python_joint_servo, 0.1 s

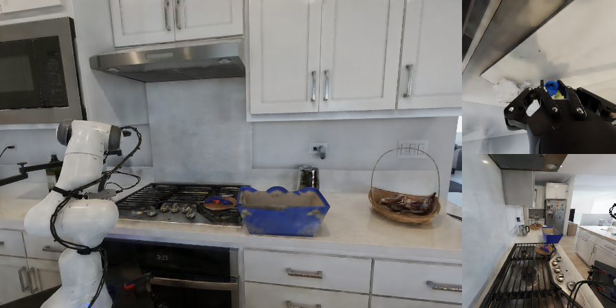R joints 60 30 24 -117 5 178 -23, 76 724 29, -8 56 -83, -99 -10 3, 37. Camera 51 -812 519, 54 82 -17, 83 -55 -3
arm.servo_j([1.054, 0.520, 0.416, -2.047, 0.086, 3.107, -0.410])
arm.gripper.move(0.037)

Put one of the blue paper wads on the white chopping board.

arm.servo_j([1.079, 0.508, 0.386, -2.060, 0.074, 3.128, -0.403])
arm.gripper.move(0.000)
